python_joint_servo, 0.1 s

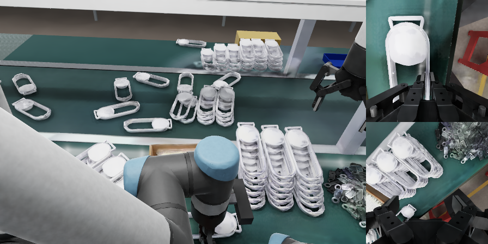R joints -204 -116 117 -90 -89 18, 330 -284 302, -2 2 -100, -67 -75 0, 85. L joints -259 -86 143 -148 -89 6, 204 -22 27, 2 -1 -100, -100 -10 -2, 6. Camera -92 39 632, 76 0 -65, 3 -100 3
right.servo_j([-3.558, -2.020, 2.044, -1.567, -1.558, 0.316])
right.gripper.move(0.085)
left.servo_j([-4.514, -1.492, 2.497, -2.583, -1.554, 0.102])
left.gripper.move(0.006)

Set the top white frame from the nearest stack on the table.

left.servo_j([-4.513, -1.493, 2.501, -2.586, -1.554, 0.103])
left.gripper.move(0.020)
